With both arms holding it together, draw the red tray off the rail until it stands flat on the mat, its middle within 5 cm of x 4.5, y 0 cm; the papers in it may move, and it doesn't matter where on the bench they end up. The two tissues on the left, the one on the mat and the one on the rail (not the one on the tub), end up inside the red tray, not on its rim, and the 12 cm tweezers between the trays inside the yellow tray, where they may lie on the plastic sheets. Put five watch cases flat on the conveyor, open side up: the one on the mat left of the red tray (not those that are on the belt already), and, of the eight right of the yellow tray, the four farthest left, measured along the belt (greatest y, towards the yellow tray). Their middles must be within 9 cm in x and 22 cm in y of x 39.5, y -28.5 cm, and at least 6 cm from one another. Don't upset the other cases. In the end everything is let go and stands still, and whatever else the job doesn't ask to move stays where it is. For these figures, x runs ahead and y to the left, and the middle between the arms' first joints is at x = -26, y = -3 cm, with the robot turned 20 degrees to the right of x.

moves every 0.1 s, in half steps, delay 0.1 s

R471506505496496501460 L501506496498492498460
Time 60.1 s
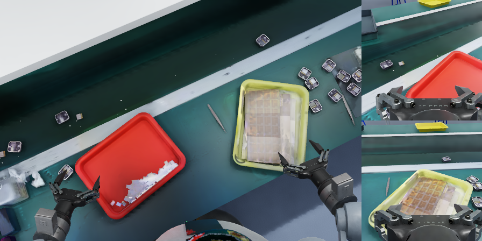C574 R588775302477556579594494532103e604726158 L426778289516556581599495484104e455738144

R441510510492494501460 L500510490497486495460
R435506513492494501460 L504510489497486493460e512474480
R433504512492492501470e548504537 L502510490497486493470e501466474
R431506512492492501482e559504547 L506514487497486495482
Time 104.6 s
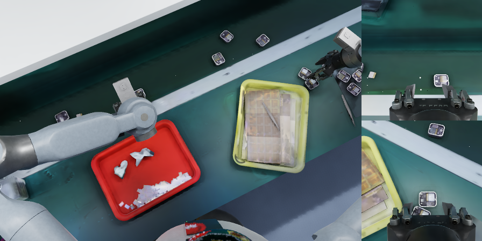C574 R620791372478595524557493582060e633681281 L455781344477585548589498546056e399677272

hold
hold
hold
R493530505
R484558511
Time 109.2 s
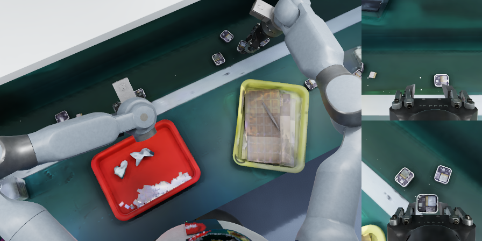C574 R560793396474595519540492591044e594690306 L455780344477585548589499546056e399677272

R477548512
R495544507
R504526503500502500514
R500506502500502500514
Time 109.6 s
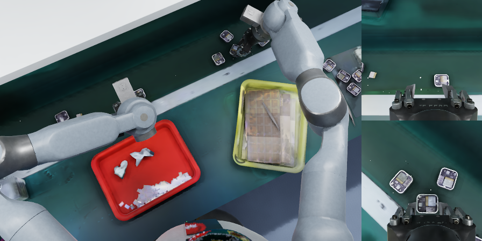C574 R556802398475595519540493591045e585698308 L455780344477585548589499546056e399677272

R498498502500500500511
R498498502
hold
hold
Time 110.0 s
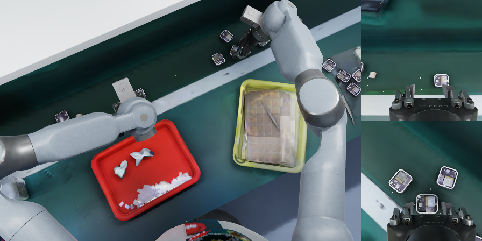C574 R556803398475595519541493591057e585698308 L455780344477585548589499546056e399677272

hold
R502472498502498502500
R509444496501496504500
R541430485503496507514
R565436469503494507514
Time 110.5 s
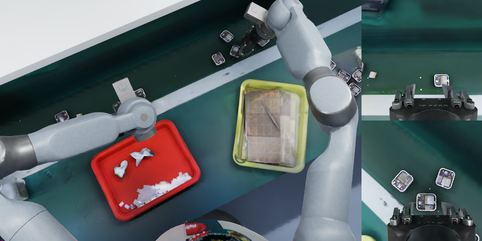C574 R557798398473594519540493591057e589694307 L455780344477585548589499546056e399677272

R574466463501496506509
R559490466501494506500e571496466
R555504465501494504500e559506468
R559502468501498506500
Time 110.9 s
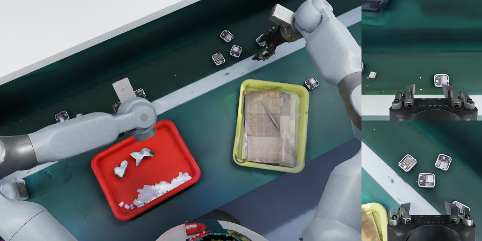C574 R571790392469593520537493593070e607687301 L455780344477585548589499546056e399677272

R561502468501496504500
R560504470501496504500
R562504471
R565506467499498504500
